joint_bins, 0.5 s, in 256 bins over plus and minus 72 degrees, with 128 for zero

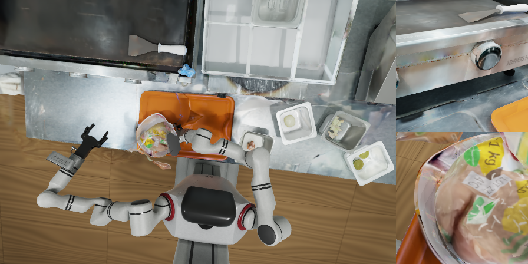R joints 86 120 -122 -60 -104 -72 142, 226 183 60, -16 42 -89, 94 35 0, 63. L joints 20 -79 25 70 83 106 -110, 229 507 213, 75 -32 -58, -40 -92 0, 63. Camera 463 32 1169, -19 4 -98, 10 -99 -6

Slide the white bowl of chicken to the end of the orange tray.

140 133 124 136 133 135 133 255 128 128 128 128 128 128 128 255
